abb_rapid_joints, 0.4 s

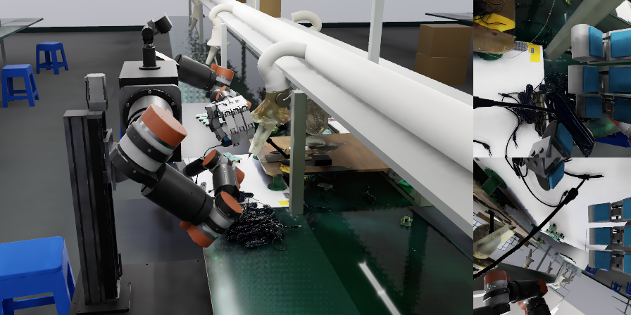R joints 138 -97 5 83 -89 54 -148, 146 51 73, 72 69 -8, 69 -73 -1, 53, tips -100 -59 140, -108 -125 141, -83 -143 139, -56 -159 135. L joints -152 -74 -15 100 -102 -14 -128, 277 21 233, 23 -7 -97, 52 -83 18, 5, tips -99 72 132, -89 99 125, -52 94 101, -26 107 90. Camera 42 -1768 838, 13 93 -34, 99 -14 0
T_ROB_R: MoveAbsJ [138.3,-97.5,4.6,83.5,-88.8,54.4,-147.8], vmax, fine, tool0;
T_ROB_R: g_MoveTo 52.5;
T_ROB_R: Set_thumb [-99.9,-59.3,139.9];
T_ROB_R: Set_index [-108.2,-124.5,140.9];
T_ROB_R: Set_middle [-83.3,-143.4,138.6];
T_ROB_R: Set_ring [-56.4,-159.2,135.3];
T_ROB_L: MoveAbsJ [-152.1,-73.9,-14.5,100.1,-101.8,-14.1,-128.1], vmax, fine, tool0;
T_ROB_L: g_MoveTo 5.1;
T_ROB_L: Set_thumb [-99.1,71.7,131.6];
T_ROB_L: Set_index [-88.9,98.8,124.7];
T_ROB_L: Set_middle [-51.9,94.0,100.8];
T_ROB_L: Set_ring [-26.3,107.2,90.4];

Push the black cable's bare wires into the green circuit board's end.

T_ROB_R: MoveAbsJ [138.3,-98.1,4.4,82.9,-89.0,54.2,-147.7], vmax, fine, tool0;
T_ROB_R: g_MoveTo 50.1;
T_ROB_R: Set_index [-106.5,-122.2,140.2];
T_ROB_R: Set_middle [-81.8,-141.1,137.9];
T_ROB_R: Set_ring [-54.1,-155.4,134.0];
T_ROB_L: g_MoveTo 3.5;
T_ROB_L: Set_thumb [-99.5,71.6,131.7];
T_ROB_L: Set_index [-89.3,99.4,125.1];
T_ROB_L: Set_middle [-51.6,93.5,100.0];
T_ROB_L: Set_ring [-26.1,106.7,89.6];
